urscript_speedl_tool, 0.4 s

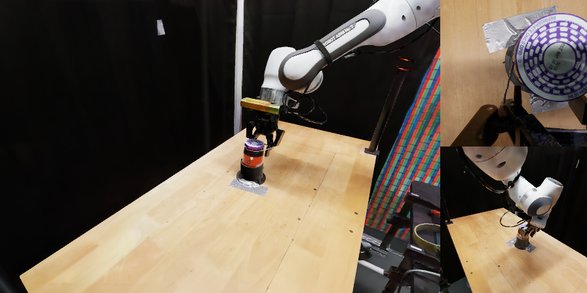R 141 385 669, -18 95 -25, -76 3 65, 56. Camera 473, 0 48 88, 100 0 0

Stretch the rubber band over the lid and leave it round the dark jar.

speedl(in_tool([0.003, 0.000, -0.003, -0.01, 0.68, 0.01]), a=5)
rq_move(153)
